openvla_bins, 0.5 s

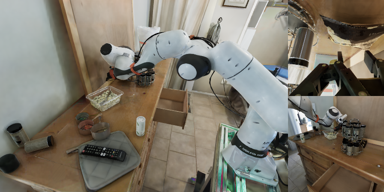R -159 -184 1066, 12 18 98, -99 4 11, 41. Camera 515, 5 -84 -54

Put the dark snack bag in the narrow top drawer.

129 128 140 133 128 128 122
